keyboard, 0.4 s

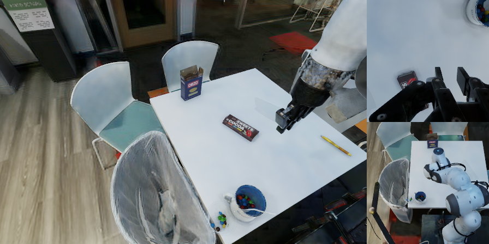R 304 398 329, 0 100 0, -90 0 -44, 26. Camera 672, 1 76 65, 100 -2 0

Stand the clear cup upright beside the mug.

esc
